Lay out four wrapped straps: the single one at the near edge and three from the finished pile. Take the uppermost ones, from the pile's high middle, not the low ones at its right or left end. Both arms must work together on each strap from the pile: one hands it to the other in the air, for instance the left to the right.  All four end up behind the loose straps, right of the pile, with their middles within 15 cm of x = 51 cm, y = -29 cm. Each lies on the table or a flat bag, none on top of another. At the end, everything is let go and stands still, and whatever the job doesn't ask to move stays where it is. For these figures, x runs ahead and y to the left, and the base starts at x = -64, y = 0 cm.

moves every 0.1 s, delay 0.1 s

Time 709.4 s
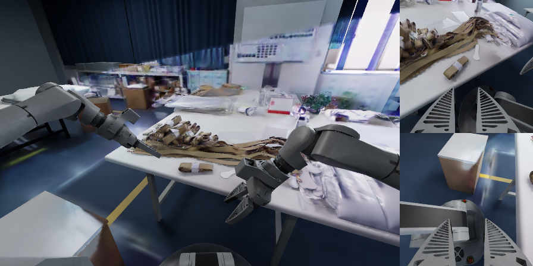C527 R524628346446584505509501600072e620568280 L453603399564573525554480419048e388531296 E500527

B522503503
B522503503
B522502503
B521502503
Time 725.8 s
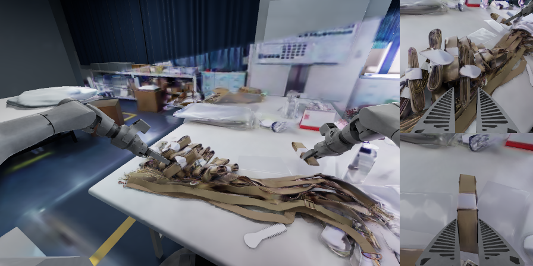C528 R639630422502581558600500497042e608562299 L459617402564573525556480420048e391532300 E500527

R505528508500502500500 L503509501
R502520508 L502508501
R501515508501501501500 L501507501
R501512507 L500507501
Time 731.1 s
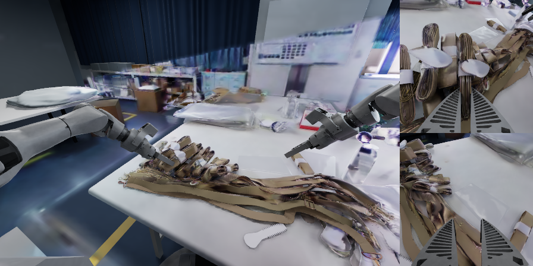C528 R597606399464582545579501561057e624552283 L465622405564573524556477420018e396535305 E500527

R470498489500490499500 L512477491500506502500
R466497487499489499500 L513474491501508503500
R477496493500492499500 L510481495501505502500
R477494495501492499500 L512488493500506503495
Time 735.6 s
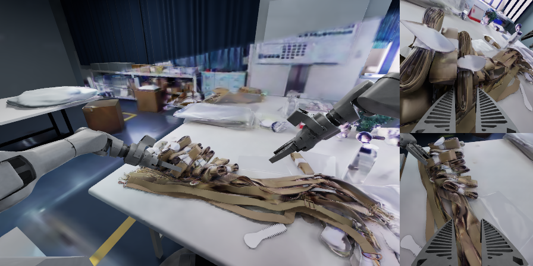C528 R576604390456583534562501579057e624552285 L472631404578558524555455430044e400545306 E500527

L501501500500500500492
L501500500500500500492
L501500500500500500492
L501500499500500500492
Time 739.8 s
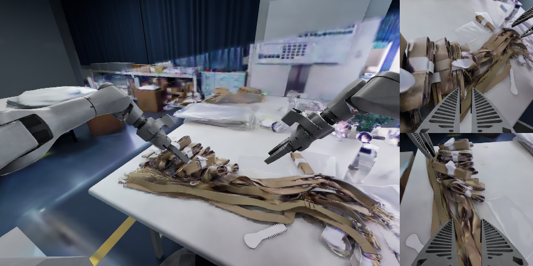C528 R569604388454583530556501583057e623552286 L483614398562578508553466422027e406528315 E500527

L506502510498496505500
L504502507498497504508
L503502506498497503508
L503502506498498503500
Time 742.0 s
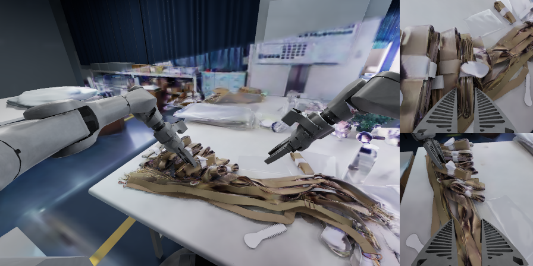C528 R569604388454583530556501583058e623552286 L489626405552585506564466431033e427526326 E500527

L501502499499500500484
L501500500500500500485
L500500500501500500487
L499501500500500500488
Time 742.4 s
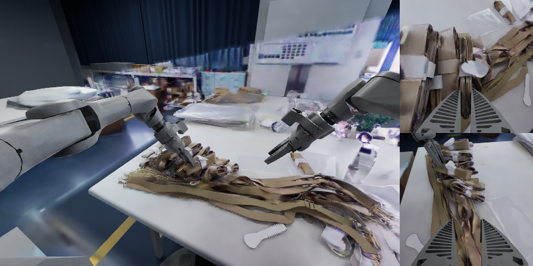C528 R569604388454583530556501583058e623552286 L490626405552585505563466431017e428526326 E500527

L499502499499500500489e502497501
L500500500500500500490
L500499501501500500494
L500500500500500500494
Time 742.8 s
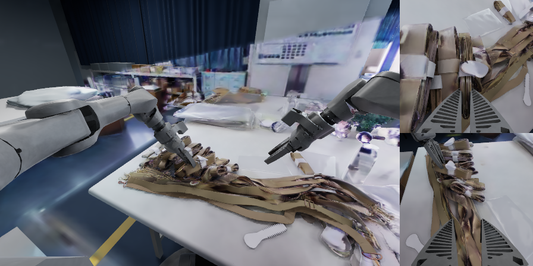C528 R569604388454583530556501583058e623552286 L490626405552585505563466431015e428526326 E500527

L500499499500500500494
L501495499
L501491499
L502488498
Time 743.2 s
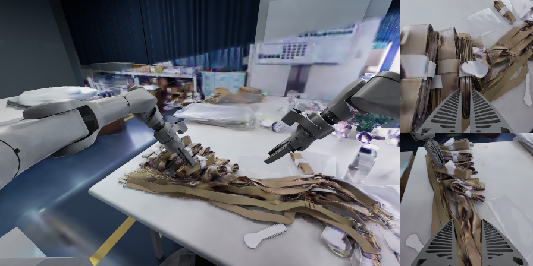C528 R569604388454583530556501583058e623552286 L489626404551586505564466431015e427526325 E500527

L504487498
L504488498
L503492499
L503495500e502494501
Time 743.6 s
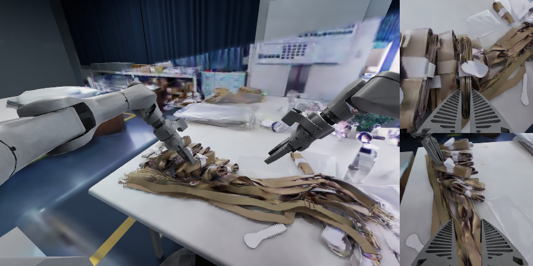C528 R569604388454583530556501583058e623552286 L490623404551586505564466431015e425524325 E500527

L503497499e502495501
L501495502
L502496501
L503497500
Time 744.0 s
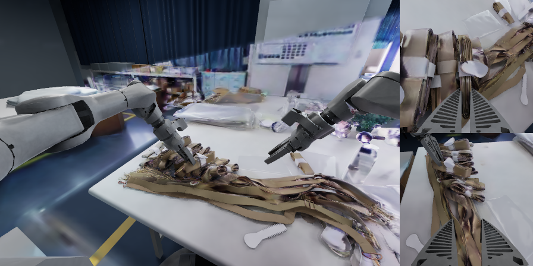C528 R569604388454583530556501583058e623552286 L489622404551586505564466431015e425523325 E500527

L503498500
L502498500
hold
hold
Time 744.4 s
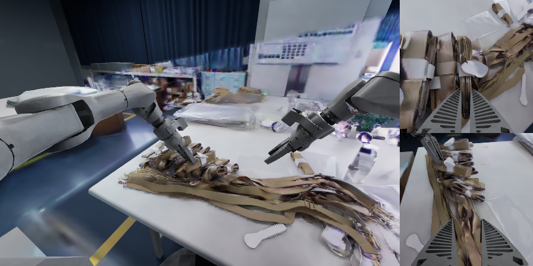C528 R569604388454583530556501583058e623552286 L490622404552585506563466431015e425523325 E500527

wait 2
R495498498500498500500 L500492500
R489495496500496500500 L500483500
R484492495500495500500 L501475497500502501490
R481490495501494500500 L501471495501504501490
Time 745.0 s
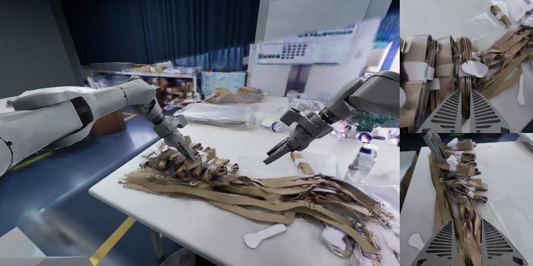C528 R567603386453584528553502585058e623552287 L491617403552585505563466430015e425521325 E500527

R478489494501493500500 L503475491504509502490
R476488493500492500500 L502482488506513503490
R472487492500491500500e498490511 L504488485507516503490
R470485493501491500500e498488511 L505490484508517503490
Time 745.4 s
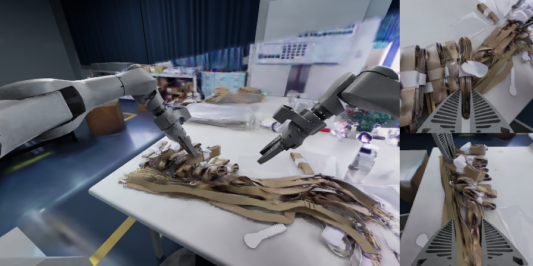C528 R558600382450584522544502590058e621551290 L493609398551586502552471420015e422516324 E500527

R470482495503490500500 L506493483508517502490
R468485492502490500500 L506495483508518501490
R468492491501490500500 L505497482509518500490e486492493
R470495492501491500500 L506497483509517500490e486492492
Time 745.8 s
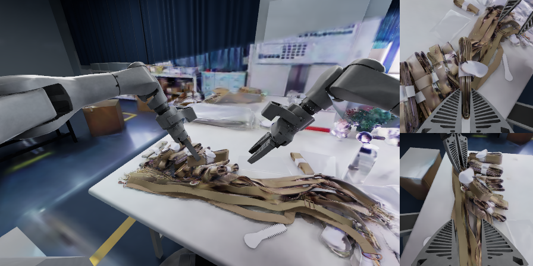C528 R547596379448584517533501594058e620548294 L496606392549587499534479408015e418514322 E500527

R481497496501494500500e499489507 L504495492505510500490
R484499496500494500500e501487505 L503497491505510500490
R486494500502495500500 L503498489506512499490
R486495500502496501500 L503498490505510499490
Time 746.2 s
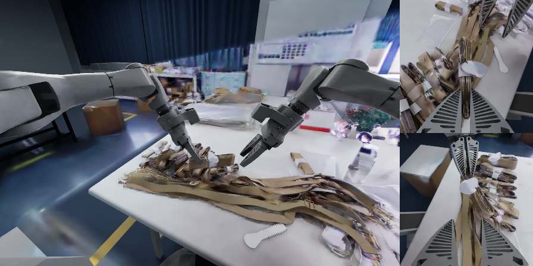C528 R538596375447584511523501597058e618546298 L499605385549587497513489402015e413512319 E500527

R487500497501496501500 L502499492504509499490
R488501496500496500500e500493504 L503500491504509499490
R489502496500497500500e500490503 L502500492504508499490
R492494502502498500500 L501501494503506500490e498493497
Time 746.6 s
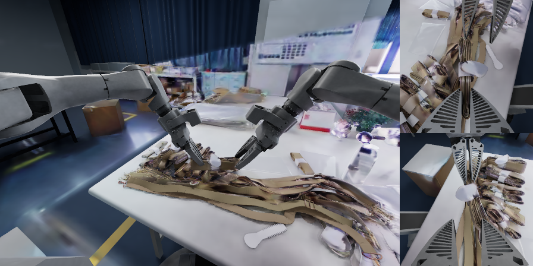C528 R533598373447584508518502598058e617545299 L501604381551586495500494400015e411511318 E500527

R494496501 L500501495502505500490e499492498
R494499499500498501500 L503495497503505499490
R494501498500498501500 L503497496503505499490
R494501499500498500500e501493501 L502500495503505499490
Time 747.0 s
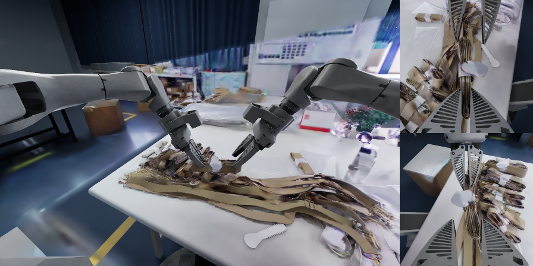C528 R531596373446584508515501599058e617543300 L502604379551586494492497400015e410510317 E500527

R496502499e502491501 L500500497502504500490
R498494504 L499501499
R500495503 L498502501
L498501502
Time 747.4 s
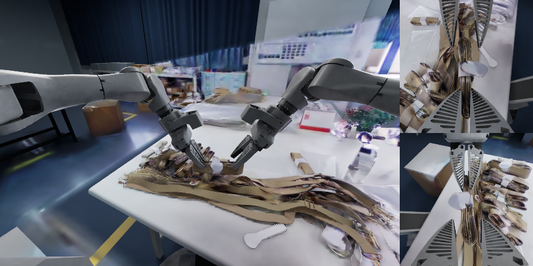C528 R530597373447584507514501599058e617541301 L502604377551585493488499401015e409510316 E500527

L498501502
hold
hold
hold
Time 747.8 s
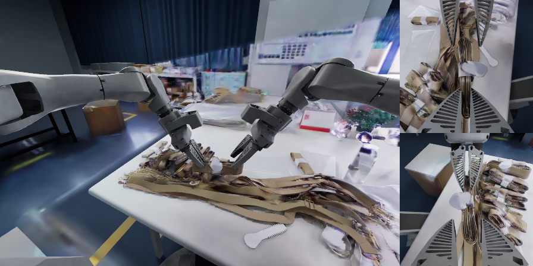C528 R529597373447584507514501599058e617542301 L502604378551586493488499401015e409510316 E500527

hold
R496511503502498501500
R492522505503497501500
R491526501
R490522500
R494513500500499500492
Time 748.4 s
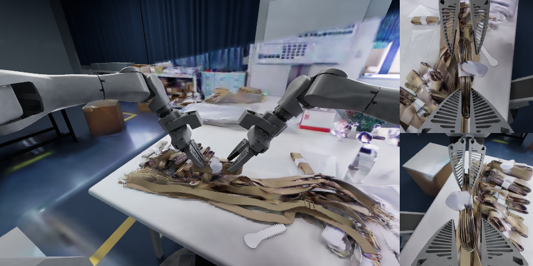C528 R526603375445583508512498599058e617544300 L502604378551586493488499401015e409510316 E500527

R498507499500500500492
R500504499500500499484
R501503498499500499484
R501502499499500500484
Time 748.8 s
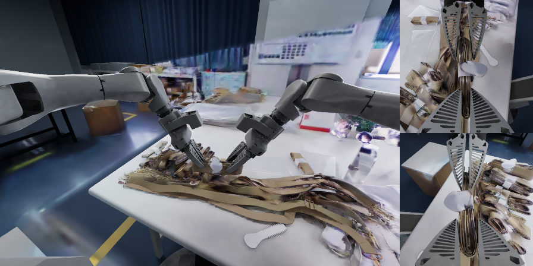C528 R525605375445583508511498599039e616545301 L502604378551586493488499401015e409510316 E500527

R501501500500500500484
R501501500500500499484
R501501500500500500484
R501501500500500500484
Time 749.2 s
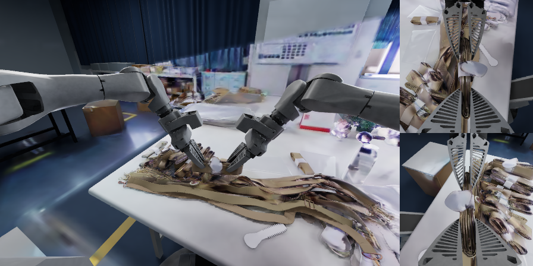C528 R525605375445583508511498599029e616545301 L502604378551586493487499401015e409510316 E500527

R500501500500500500492
R500501500500500500492
R500500500500500500492 L500500500500500500531
L500500500500500500531
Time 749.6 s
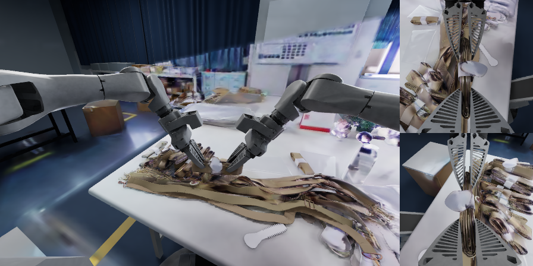C528 R525605375445583508511498599029e616546301 L502604378551586493487499401019e409510316 E500527

L500500500500500500522
hold
hold
hold
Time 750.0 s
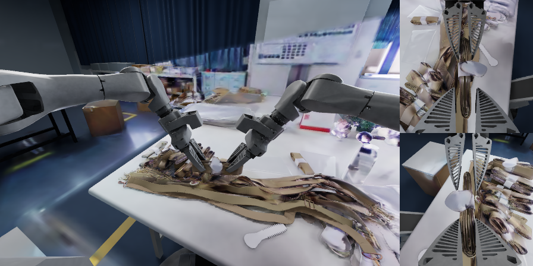C528 R525605375445583508511498599029e616545300 L502604378551586493487499401044e409510316 E500527

hold
R512500499 L496490500
R525500497 L491479501
R533501505500506500490 L485478507500496499500e493483492
R535502513500511500490 L482483512500493499500e492485491
R526502511500509500490 L486486513501494499500
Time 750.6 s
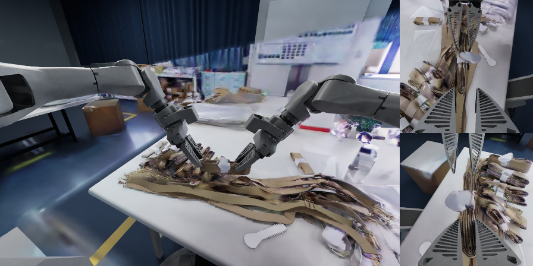C528 R535606376446583510516498599029e620545296 L497599378551586494490499400044e407506314 E500527

R524503515500512500490 L484492515500492498500
R526502521499517501490 L480497518500489498500
R520503513499512500490 L485499514500492499500
R518504514499512500490 L485502513499492499500
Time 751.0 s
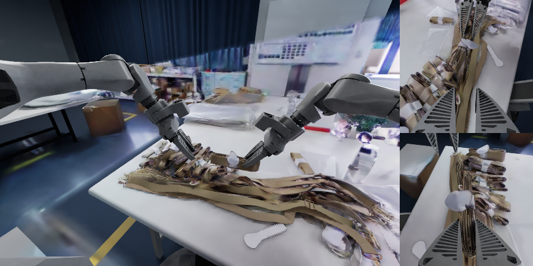C528 R545606383448583520533498594029e622544293 L491596385553585501501500400044e404505312 E500527

R520503521499517501490 L481504518499488498500
R525505525499519501490 L475506523500485497500
R524506524499519500490 L474507523499485497500
R523505524499519500490 L473508522499485498500
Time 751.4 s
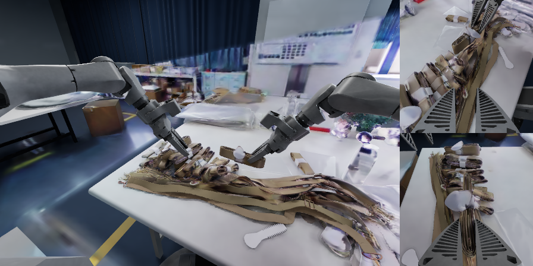C528 R553607392454583532554498584029e622545292 L483597392555583509518500402044e401506309 E500527

R522506523499519501490 L474508522500485498500
R522507523499519501490 L475508521500486498500
R522508523499519500490 L475509521499486498500
R521507523499519500490 L477508520499486498500
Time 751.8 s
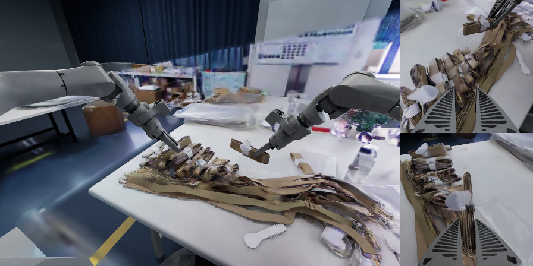C528 R563608403464583544576499565029e620547295 L473599402554582521537499407044e398509307 E500527

R521507522499519501490 L477508519500487498500
R520509522499519501490 L479508517500488498500
R520510522499518501490e489504512 L479508516500489498500
R518511522499518501490e490501512 L481507515500490498500
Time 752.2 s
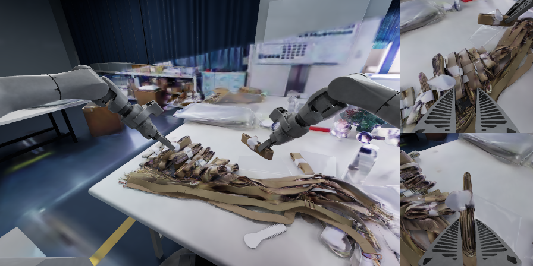C528 R572611413477583551591499541029e615552299 L464601410552580531553499415044e396511306 E500527

R522502530501519501490 L482507515500490498500
R519506531501519501490 L484508513500490499500
R517512528501518501490 L485509511500491499500
R507509517501511502490 L491507506499495499500
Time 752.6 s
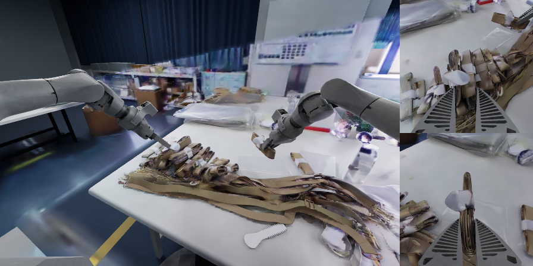C528 R582615424492583556599499515029e609554304 L457603416549578539564499423044e395513305 E500527

R503517512500508502490 L492506505499496499500
R506526515500510501490e490507505 L493506506500496499500
R506531515500510500490e488508506 L493507506500495499500
R504526514501508501490 L494508505500496499500
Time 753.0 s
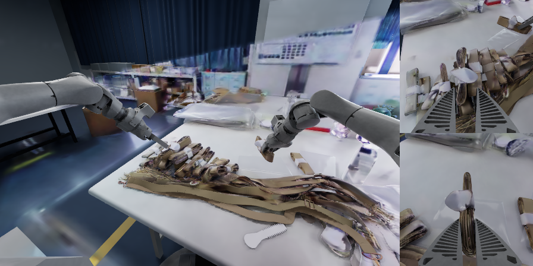C528 R585624429499583556600500501029e604557306 L454605419547578542568498427044e395514305 E500527

R501527512501505501490 L495509503500497500500
R501532506500504500490 L496508503500497500500
R499525504500503500490 L498506502
R499521503 L499506501
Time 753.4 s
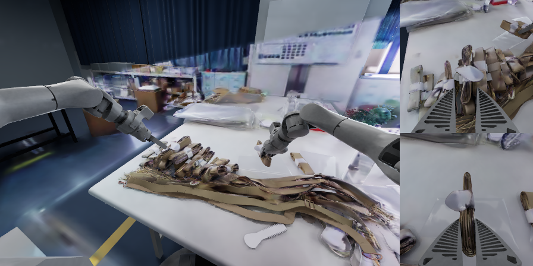C528 R587635433503583556600501493029e600561308 L452608421545578544571498430044e395515305 E500527

R499518502 L500506500
R500515501 L501505500
R500512501 L501505500
R500510501 L500504500
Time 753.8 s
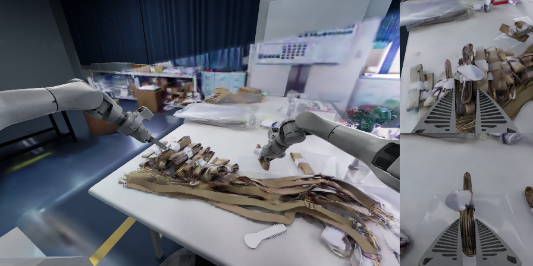C528 R587641434503583556600501493029e598563307 L452609421545578544572498430044e395516305 E500527

R499508500 L500504499
R499508500 L500504499
R500508501 L500504500
R500508501 L500504500
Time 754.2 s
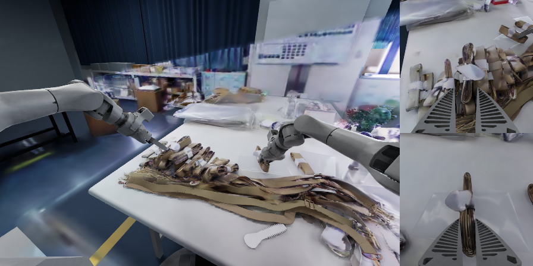C528 R587644434503583556600501493029e598564307 L452610421545578544572498430044e395516305 E500527

R500506501 L500504500
R499503500 L500503499
L500502499
L500502500
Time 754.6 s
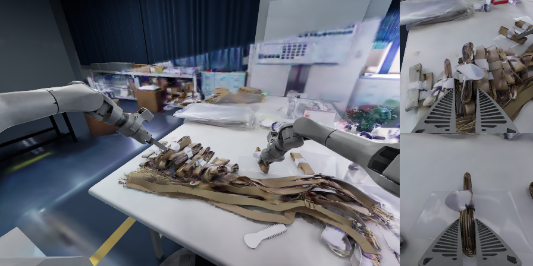C528 R587646434503583556600501493029e597565307 L452610421545578544572498430044e395517305 E500527

L500502500
hold
hold
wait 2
R500501500500501500523 L502505501
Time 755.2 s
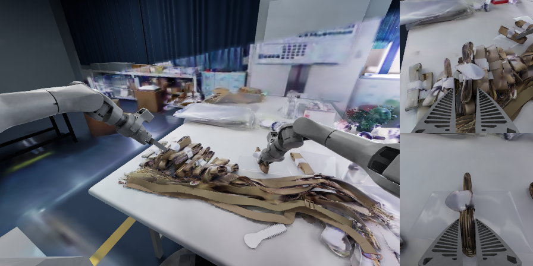C528 R587646434503582556600501493029e597565307 L452611421545578544572498430044e395517306 E500527

R500500500500501500523 L503510503499501499500
R499500500500500501515 L504513503
L504514504500502499500
R500485497 L505514503
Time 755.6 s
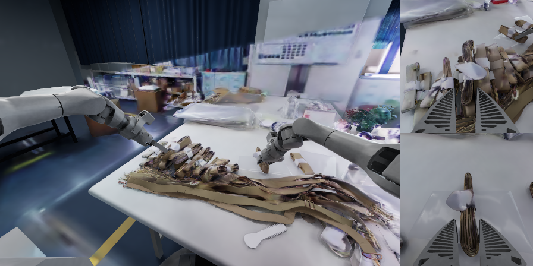C528 R586646434504582556600501492049e597565307 L453614422546577543571497430044e397518307 E500527

R500471493 L505514503
R497465490500497499500 L505510503
R495467488500495499500 L503507503
R493466488500494500500 L502505503
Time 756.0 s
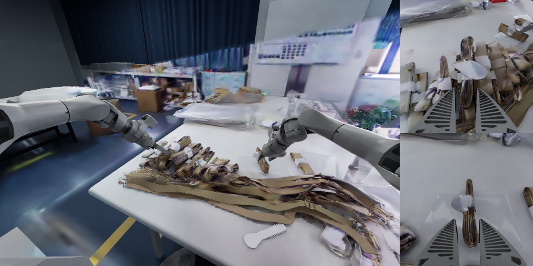C528 R585636431502583556600501494049e601562306 L455619423547577543570496429044e399521310 E500527

R491465488500491500500 L502504502
R489465488500489499500 L502504501
R487465488501488500500 L501503502
R492476493501492500500 L500502501
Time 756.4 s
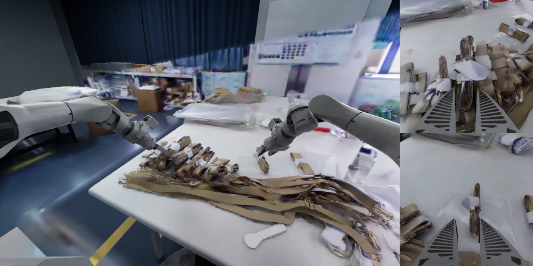C528 R580624425495583556600501508049e607558304 L455620424547577543570496429044e400522311 E500527

R492479491501491499500 L500501500500500500492
R484475486500487500500 L500500500500501500492
R486476487500488500500 L500500500500501500484
R487478486501487499506 L500500500500500500484
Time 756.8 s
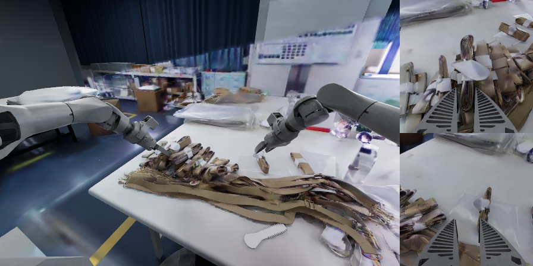C528 R574616420485583554597502523049e611554302 L455621424547577542570496429033e400522311 E500527

R482479481501484499506 L500499500500500500484
R487485485500488499500e512482495 L500499500500500500485
R487487485500488499500e512481495 L500500500499500500486
R481479485502485499500 L500500500499500500487
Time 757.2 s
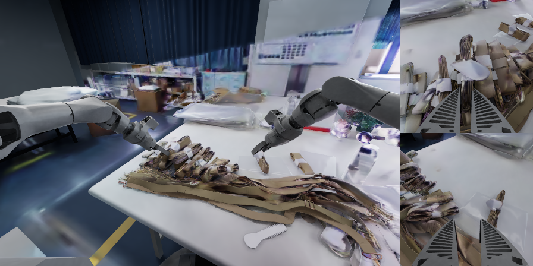C528 R566611411476584549591502542054e615549300 L455621424547577542570496429021e400522311 E500527

R486482490502489499500 L500499500500500500492
R485488486501488500506 L500500500500500500492
R480490479500484500506 L500500500500500500492
R485490486500489500500
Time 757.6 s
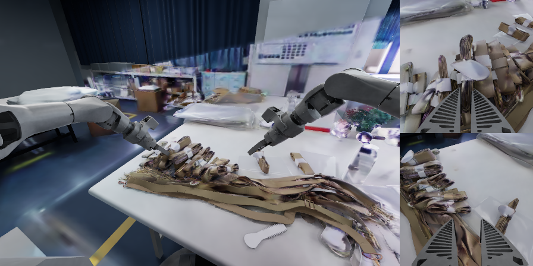C528 R559607404466583544581502559058e618544298 L456621424547577542570496429020e400522311 E500527

R485489487501489499500
R479490481501484499500e506486497
R483491486501488500500e505487497
R485483491502488500500 L499498500
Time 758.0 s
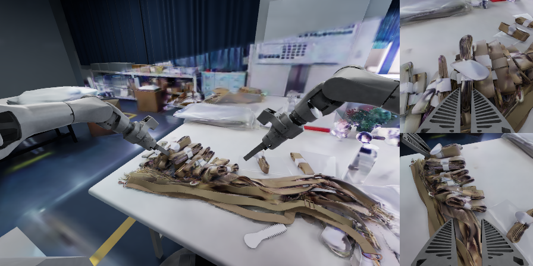C528 R552606396460584536569502572059e620542297 L456621424547577542570496429020e400522311 E500527

R479487483501484499500 L500496500
R483490487501489500500 L500496500
R482490487501488500500 L500494500
R478491480501484500500 L500492500
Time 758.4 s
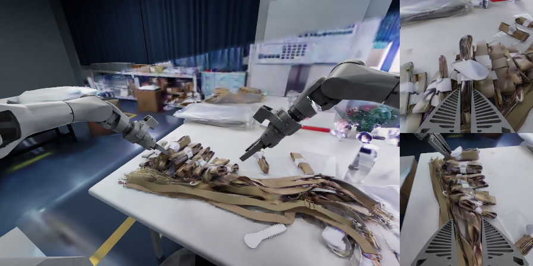C528 R544602389453584528554502584059e621538297 L455620424547578542570496429020e400521311 E500527

R482491486501488500500 L501493501
R484492488501489500500 L501492501
R483492485501488499500 L501491500
R482491486501488500500 L501491500
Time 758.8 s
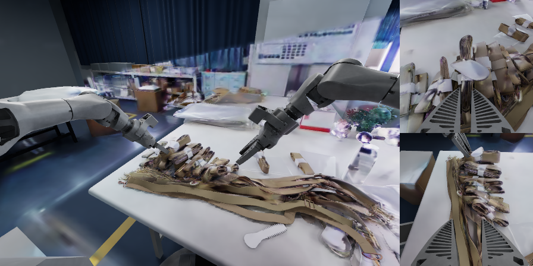C528 R537600382449584519538502593059e620537298 L455618424547578542570496429020e400520311 E500527

R489493493501493500500 L502494500
R492495495501494500500 L502495500
R492496493501494499500 L502495500
R492496493501494500500 L502495500
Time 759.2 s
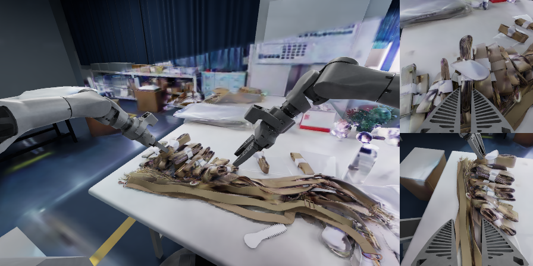C528 R533598378447584514527501596059e620537299 L455616424547578542570496429020e400520310 E500527

R493496495501495500500 L502496500
R495496496500496500500 L502497500
R495496497500496499500 L502497500
R496497498501496499500 L502496500
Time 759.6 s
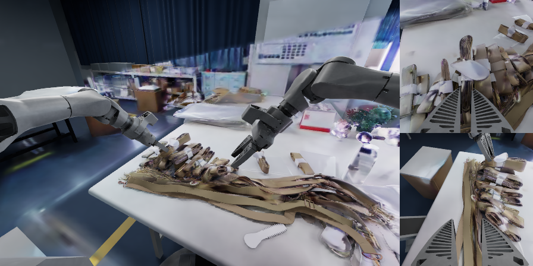C528 R530598375446584510520502598059e619536299 L455616424547578542570496429020e400519310 E500527

R496496498501497500500 L502496500
R496497498501497500500 L502497500
R498498499 L502498499
L501498499
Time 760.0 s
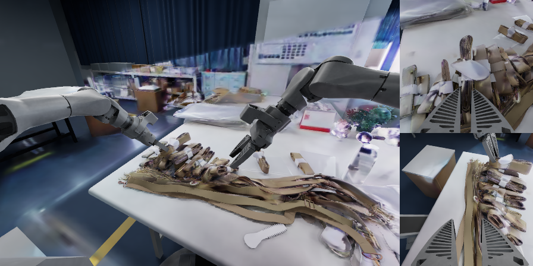C528 R528597374446584508517501599059e619536300 L455615424547578542570496429020e400519310 E500527

R500498501 L500499500
hold
hold
hold
hold
